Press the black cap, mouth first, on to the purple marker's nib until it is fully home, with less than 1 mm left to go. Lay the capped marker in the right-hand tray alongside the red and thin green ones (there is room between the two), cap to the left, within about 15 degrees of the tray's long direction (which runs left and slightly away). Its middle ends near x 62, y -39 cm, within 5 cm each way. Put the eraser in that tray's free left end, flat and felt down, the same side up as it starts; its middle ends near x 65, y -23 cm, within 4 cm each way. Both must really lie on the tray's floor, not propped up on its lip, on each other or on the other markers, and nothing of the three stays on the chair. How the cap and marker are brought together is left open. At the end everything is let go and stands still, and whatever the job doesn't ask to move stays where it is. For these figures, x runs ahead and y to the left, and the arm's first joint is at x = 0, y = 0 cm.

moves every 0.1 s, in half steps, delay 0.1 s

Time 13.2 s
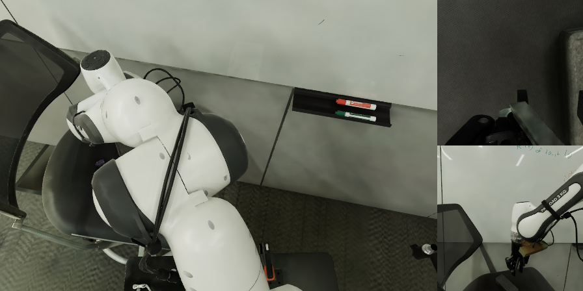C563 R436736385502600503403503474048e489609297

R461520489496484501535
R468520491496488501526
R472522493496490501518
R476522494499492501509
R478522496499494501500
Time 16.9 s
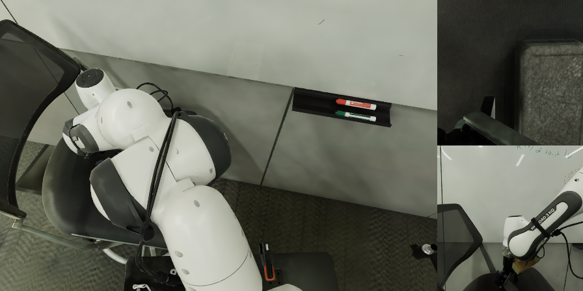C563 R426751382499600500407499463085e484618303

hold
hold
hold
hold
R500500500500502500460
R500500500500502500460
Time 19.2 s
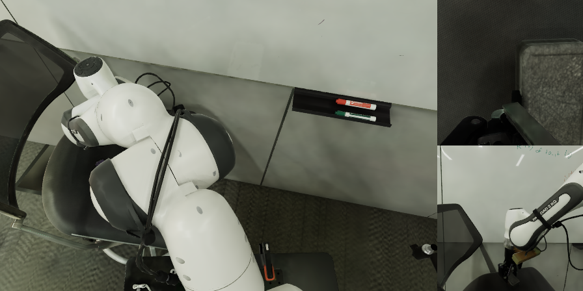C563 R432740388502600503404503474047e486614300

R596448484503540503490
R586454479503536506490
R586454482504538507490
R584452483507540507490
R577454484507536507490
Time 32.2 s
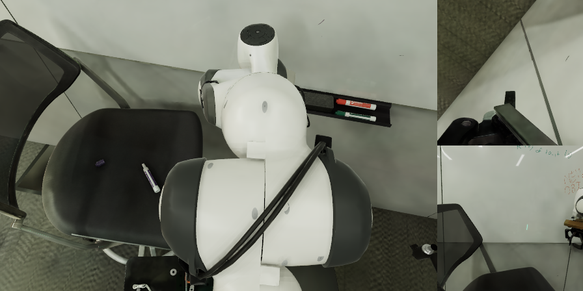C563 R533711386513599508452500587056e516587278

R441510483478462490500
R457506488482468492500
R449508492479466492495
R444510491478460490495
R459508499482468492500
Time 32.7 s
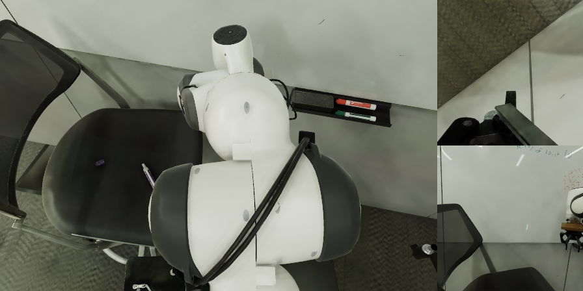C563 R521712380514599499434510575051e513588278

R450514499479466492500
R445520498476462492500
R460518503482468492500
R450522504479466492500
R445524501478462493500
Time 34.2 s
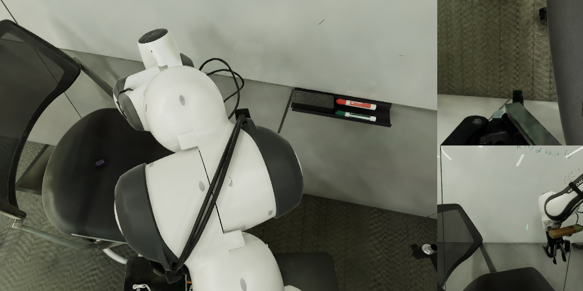C563 R487720369523594476405527514045e501595286

R436534504476470503500
R429538502473468506500
R442534504477474504500
R435540505476472506500
R430546503474468507500
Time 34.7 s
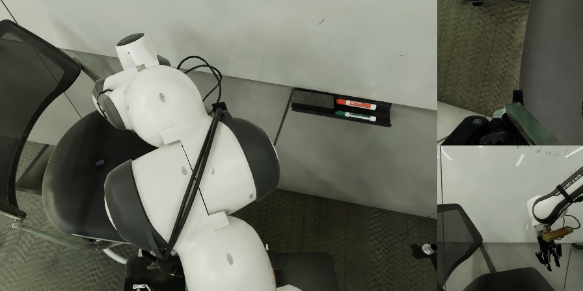C563 R475724365525592469403524493045e496600291

R439542504477474507500
R433550503477472507500
R432556502474470510500
R439552504477474507500
R436560504475474509500
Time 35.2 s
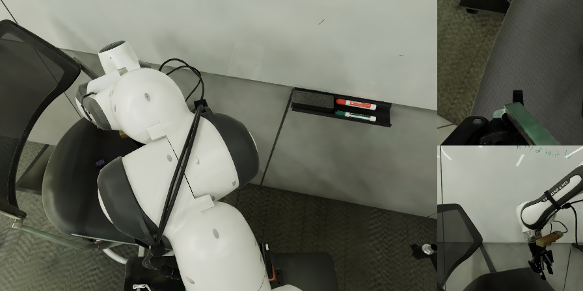C563 R463730362527588461406516471045e491607297

R437560505475476509500
R440560505478478509500
R456548510484484506500
R463542512486488505500
R467536511486488505500
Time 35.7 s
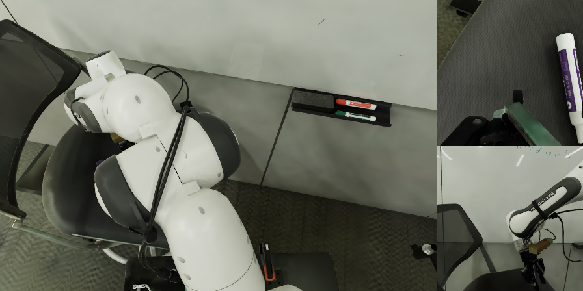C563 R454738360529585456410508458045e487616302

R468534510486490505500
R471532510488490505500
R474532510490492504500
R477530510491494502500
R478528509491494502500
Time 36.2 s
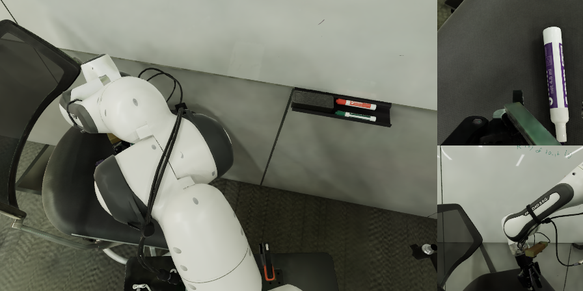C563 R450742359529583453413503451045e484621305

R478526509491494502500
R480526507491494502500
R484522509493496501500
R488520511494498500500
R492518512
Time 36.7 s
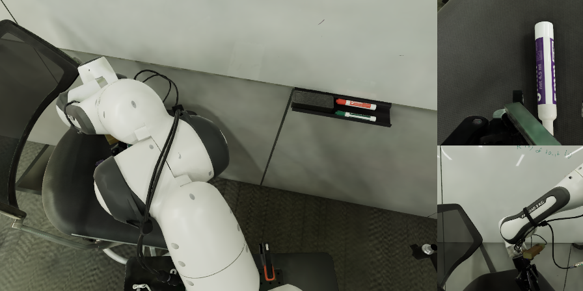C563 R448743359530583452414501449045e483624306

R494516511
R497516511
R495514510
R495514512
R495508512
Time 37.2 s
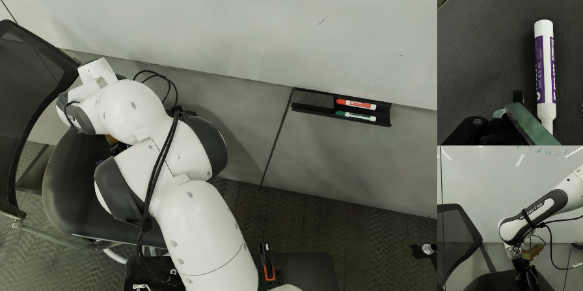C563 R447745359530582451414501448045e483626306

R495502510
R498498507
R500496503
R503496500
R504498499
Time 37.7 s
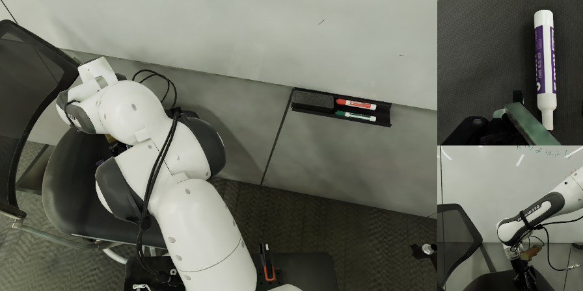C563 R446745360530582451414500448045e482628307

R503498497
R503498497
R503498497
R503498497
R503498497
R503498497
R503498497
R506508489
R508518482
R507518483
R506522486
R505522490
R505520490
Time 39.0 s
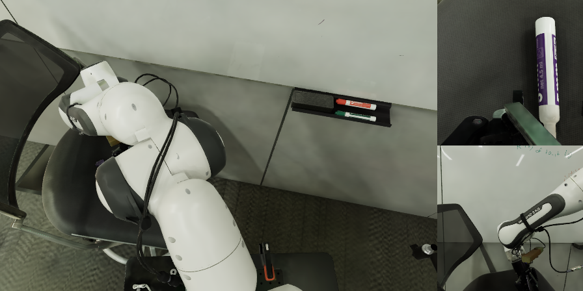C563 R448748357531580449414500448045e482628307

R503520492
R503518492
R503516492
R502512496
R501510499
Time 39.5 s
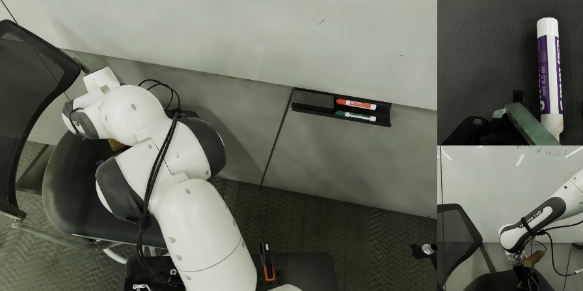C563 R449751355531580449414500448045e482628307

R500506500
R500504500
hold
hold
hold
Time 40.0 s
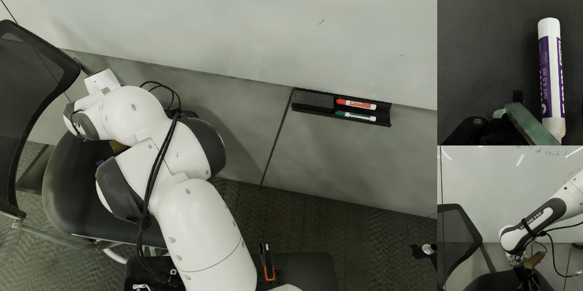C563 R449752355531580449414500448045e482628307

hold
hold
hold
hold
hold
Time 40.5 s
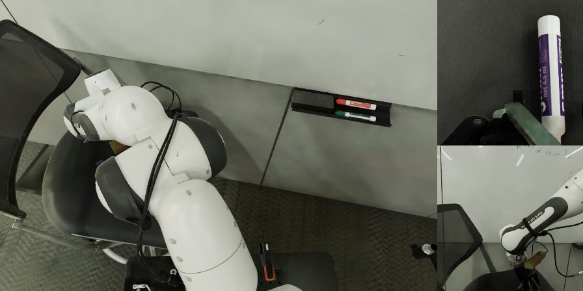C563 R449752355530582451414500448045e482627307

hold
hold
hold
R499502501500500500460
R499502501500500500460
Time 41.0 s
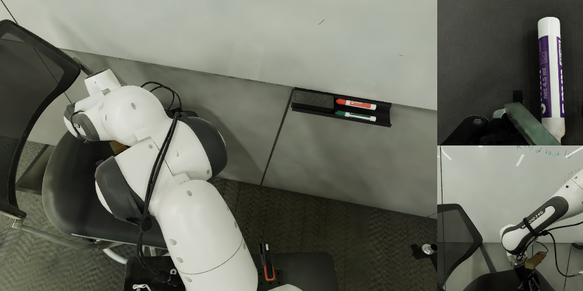C563 R449752355530582451414500448043e483626307

R499502501500500500460
R499502501500500500467
R499502501500500500477
R499502501500500500482
R499502501500500500482
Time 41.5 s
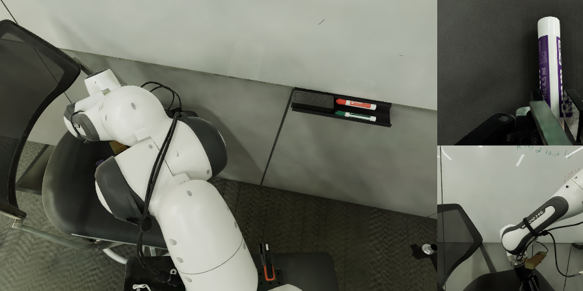C563 R449752355530582451414500448017e482625306

R499502501500500500482
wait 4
R499488501
R499474501
R499456501513506494490
R500440503526512487490
R500440500536518481490
R507446493542520475490
R511456488547520474490
R515464487548522476490
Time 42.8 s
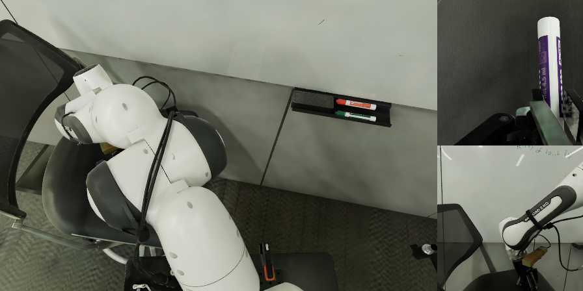C563 R447744358532588464410516460017e482618300

R518468487549522477490
R521466487548522479490
R520466490548524481490
R519464491549524483490
R519464491549524486490
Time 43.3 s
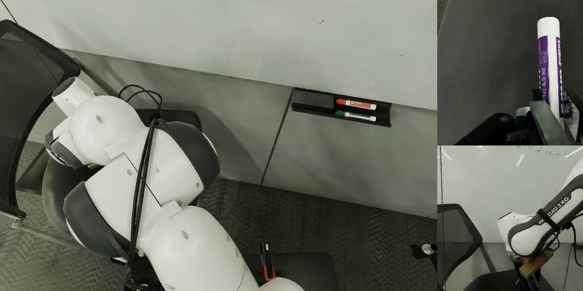C563 R447741358539591486409536482017e479609291

R516464491550524487490
R515466489549522489490
R515466489550522490490
R513468491551522492490
R513468491551522494490
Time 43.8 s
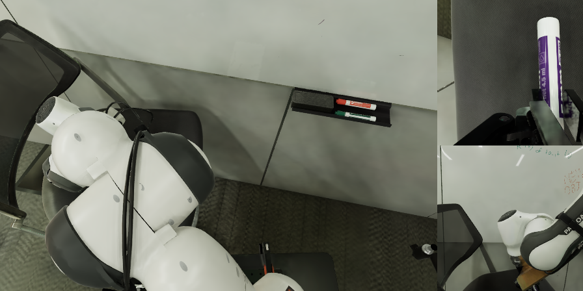C563 R447736359545589510411544511017e478602281

R513470491550522496490
R512470492551522497490
R512472495551522500490
R510474493551520500490
R510476493552520501490
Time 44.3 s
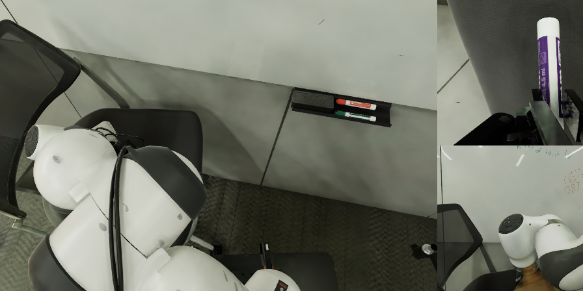C563 R447733359549582529415539535017e476600275

R509478495551518503490
R507480496552518504490
R507482496551516506490
R509484498552516507490
R507488499552514507490
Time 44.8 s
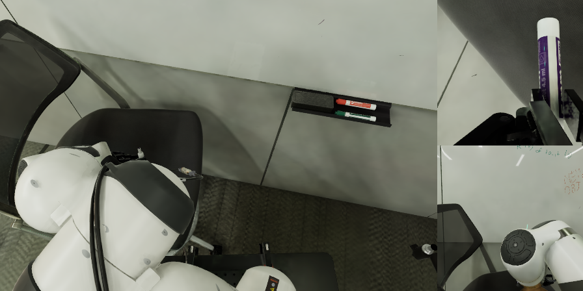C563 R447731359552571548420522555017e473599269

R508490500552514507490
R507494502554514506490
R508502503540510502490
R507510505526504499490
R507516507514502498490
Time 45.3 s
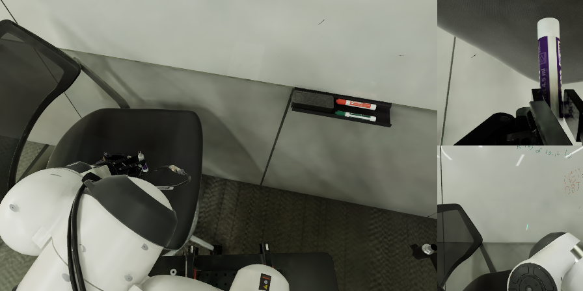C563 R447731357552560561424502565017e469601265

R507516510510500496490
R505516512507500496490
R499516511504498496490
R497512511504498496490
R494512514506496497490
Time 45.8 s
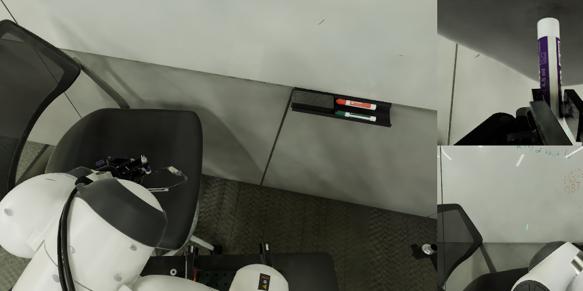C563 R449735357554558561425501566017e466603265

R492514512504496499490
R492514512
R492514512
R492512512
R491512514
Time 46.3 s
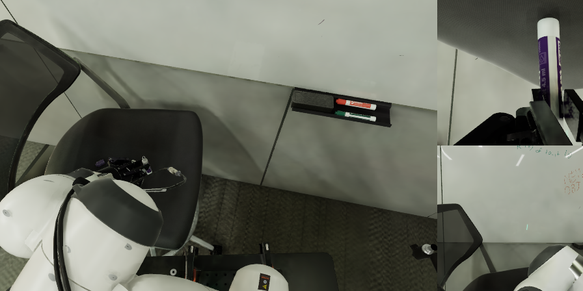C563 R449737357554558561425501566017e465604265

R491508514
R491506514
R492504512
R492502512
R492502512
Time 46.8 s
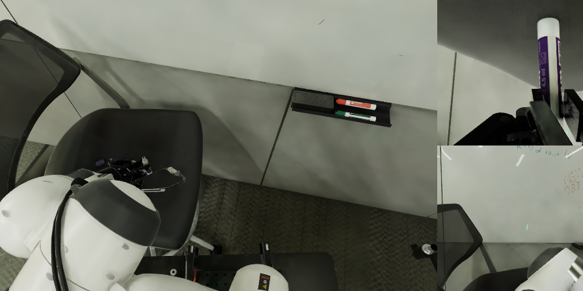C563 R449738357554558562424501565017e464605266

R494502511
R495502507
R498502504
hold
hold
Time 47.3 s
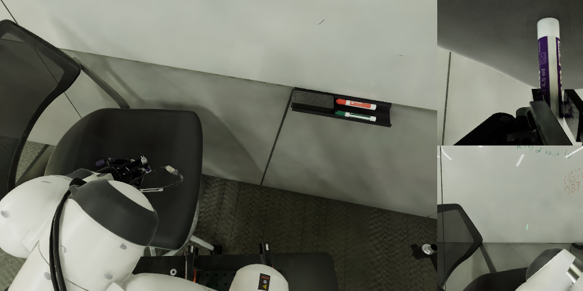C563 R448738359553557563424500565017e463606266

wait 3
R501500499500500500525
R501500499500500500525
R501500499500500500525
R501500499500500500517
R500498497500500500508
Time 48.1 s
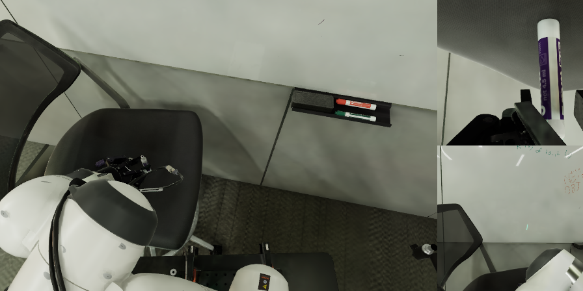C563 R448738359553557563424500565043e463606266

hold
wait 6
R485478481
R471458464
R453440451497502503500
R444428440494504505500
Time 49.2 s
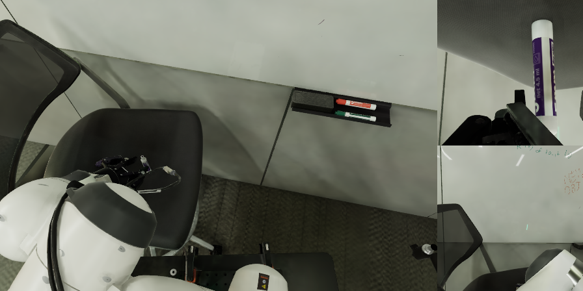C563 R444735357552556564423499563043e464605264

R443444457482508516500
R444464480472510525500
R449482506464510532500
R446496521461510538500
R445504528460510539500
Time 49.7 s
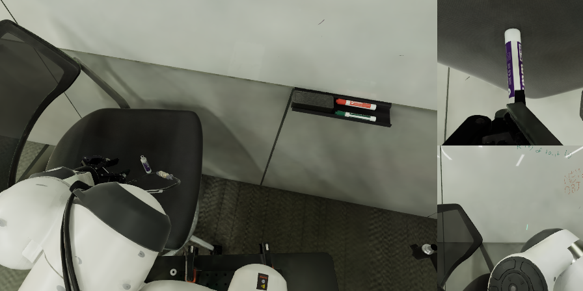C563 R433729353544571554427493568043e470600264

R442506528458510540500
R436510525460508539500
R433512525460508539500
R431518525460508539500
R429526526458508537500
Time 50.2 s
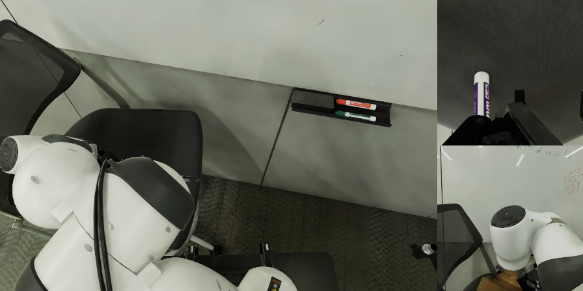C563 R423731359527591532435492576043e474600273

R429544529460508536500
R432554529464508532500
R439554525470506527500
R448554520476504521500
R454548514479502519500
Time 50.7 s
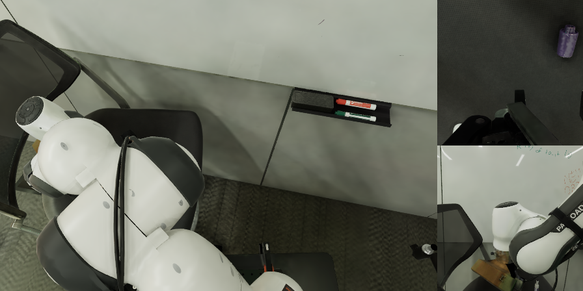C563 R415738363511599512442496581043e475605283

R458540510482500516500
R463532509485500513500
R465526509487500512500
R468522507487500512500
R471522507488500511500
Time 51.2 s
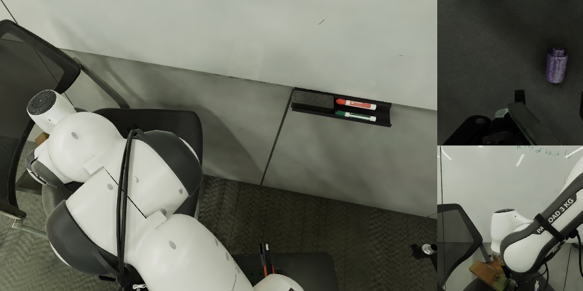C563 R412743365505600506444498583043e474611289

R473522506488500511500
R474520504487498509500
R476514503488498508500
R480508502490498507500
R483504499491498505500
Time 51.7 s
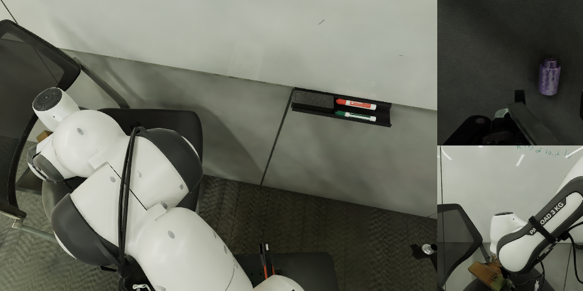C563 R410746366502600503445499583043e474613291

R485502498491498505500
R486502496491498505500
R490502498493498504500
R496502498
hold
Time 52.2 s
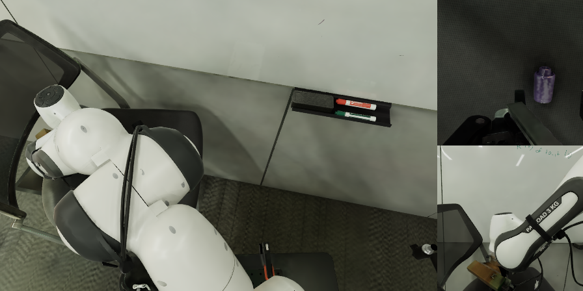C563 R408746366500600500444500583043e474614293

hold
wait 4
R500512497
R500522494501504499500
R500524494
R497526497
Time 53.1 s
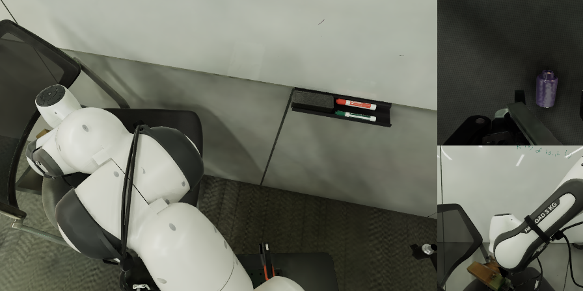C563 R408748365500600499444501583043e474616293

R494524500
R494522503504504502500
R493520504504506502500
R491522505504506502500
R491522508505504503500
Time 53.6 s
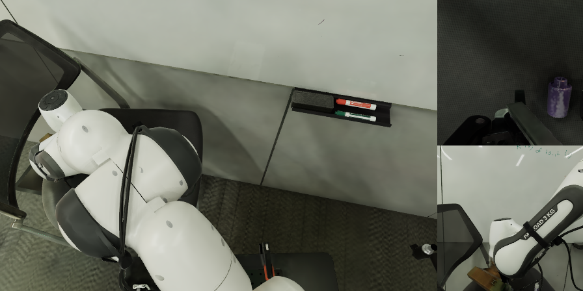C563 R409752364501600497444503583043e473617294

R491518508505504503500
R491514508505504503500
R491510508505504503500
R491506508507504502500
R491504508507504502500
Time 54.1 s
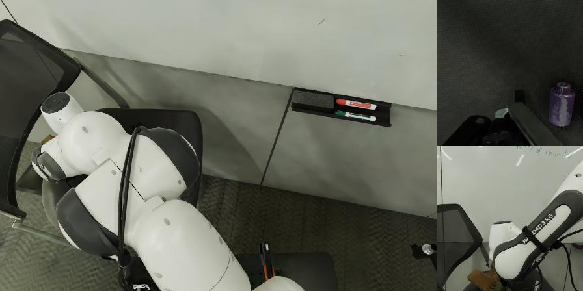C563 R409754364501600497444503583043e473619295

R493502507506504500500
R494502508506504500500
R494502508506504500500
R495502507504504502500
R500502506
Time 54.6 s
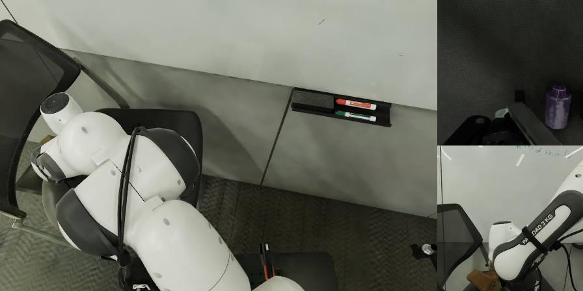C563 R408754364500600499445501583043e472619295

R503502506
R504500504
hold
hold
hold
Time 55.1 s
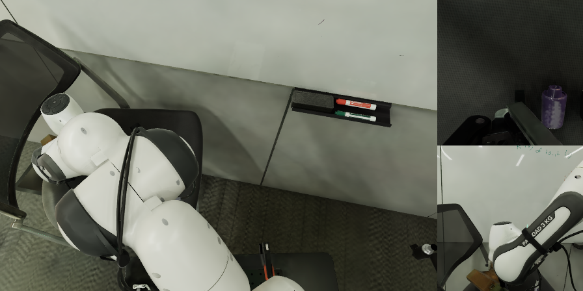C563 R408755365500600499446500584043e472619295

hold
R501500499501500499460
R501500499501500499460
R501500499500500500460
R501500499500500500470
R503500500500500500479
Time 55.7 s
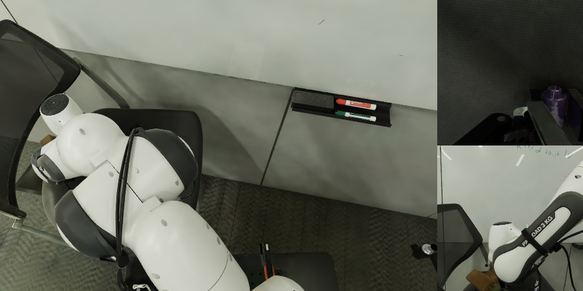C563 R408755365500600500446500584017e472619294

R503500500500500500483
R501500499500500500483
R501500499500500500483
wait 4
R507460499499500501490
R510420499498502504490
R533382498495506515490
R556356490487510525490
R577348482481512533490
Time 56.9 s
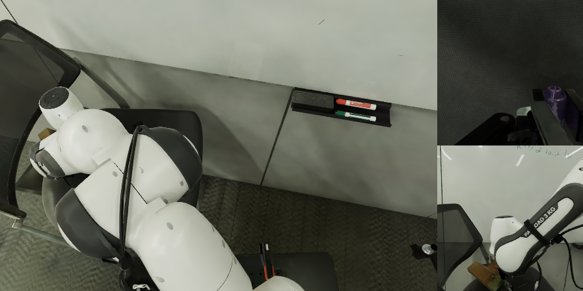C563 R409744368495600501449497586017e478613293

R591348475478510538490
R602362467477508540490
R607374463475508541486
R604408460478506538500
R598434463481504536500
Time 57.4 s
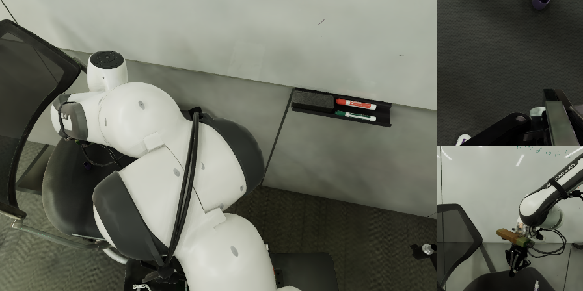C563 R428721370471595491461496592000e495598289

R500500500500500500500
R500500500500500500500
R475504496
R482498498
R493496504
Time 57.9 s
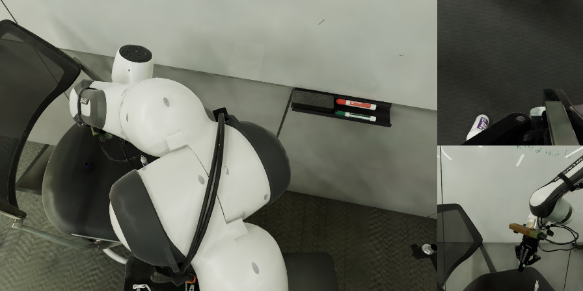C563 R433720370468594490462497592000e500595287

R493496504
R494496503e500502503
R497498500500500500500e500500500
R499500499e500500500
Re500500500
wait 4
R472512493
R446522484500498497500
R432528481
R416534481500498494500
R412536485
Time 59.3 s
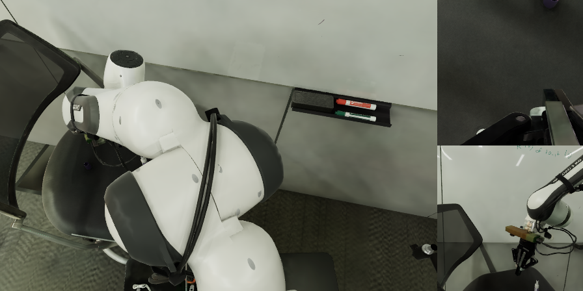C563 R426723366470595490461497592000e497597288

R417534491499498496500
R414536494
R412536495499498496500
R417534497
R412536495500498494500
